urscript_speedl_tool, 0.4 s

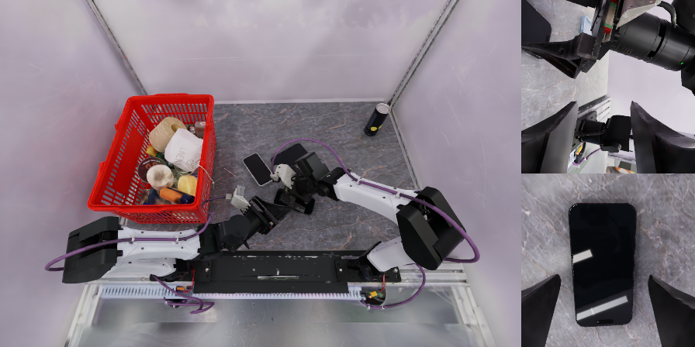R 98 797 355, -51 83 23, 34 -6 94, 83. L 49 688 255, 68 24 69, 30 -95 4, 48. Camera 851, -2 87 49, 100 3 0

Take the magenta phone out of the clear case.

speedl(in_tool([0.109, 0.072, 0.056, -0.20, 0.00, 0.33]), a=5) # right
rq_move(0) # right
speedl(in_tool([0.000, 0.000, 0.000, 0.00, 0.00, 0.00]), a=5) # left
rq_move(110) # left
